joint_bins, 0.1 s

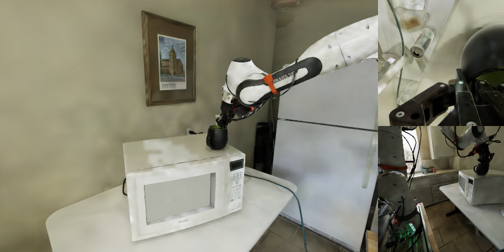R joints 0 9 0 -102 -20 133 13, 703 -41 400, 35 -24 -90, 8 97 -23, 8. Camera 221 721 624, 67 -71 -23, -73 -68 -1

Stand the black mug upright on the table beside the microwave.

129 125 130 127 128 125 127 0
